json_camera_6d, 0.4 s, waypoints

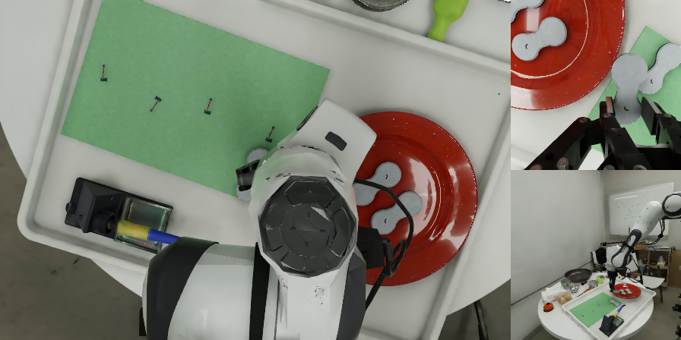R 47 -13 773, 3 -16 99, -99 16 5, 34. Camera 855, -3 15 -99
{"arm": {"position": [0.047, -0.013, 0.773], "rotation": [0.170, 0.973, 0.155, -0.985, 0.163, 0.052], "gripper": 0.034}}

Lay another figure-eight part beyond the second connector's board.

{"arm": {"position": [-0.061, -0.029, 0.776], "rotation": [-0.238, 0.960, 0.146, -0.971, -0.240, -0.006], "gripper": 0.000}}
